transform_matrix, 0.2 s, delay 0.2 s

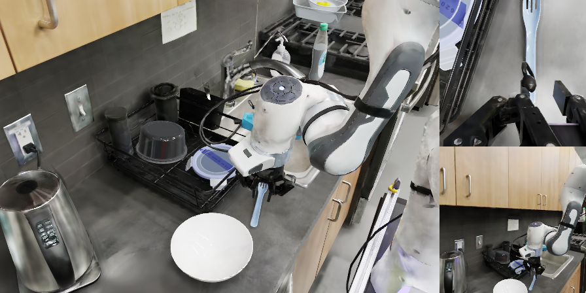R 351 -28 82, 14 -21 -97, -96 -26 -8, 34. Camera 107 600 726, 40 -69 -60, -87 -50 0
matrix: 0.231 -0.963 0.138 0.351 -0.942 -0.257 -0.214 -0.028 0.241 -0.081 -0.967 0.082; gripper: 0.034

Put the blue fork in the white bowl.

matrix: 0.236 -0.960 0.147 0.353 -0.941 -0.264 -0.210 -0.031 0.241 -0.089 -0.967 0.083
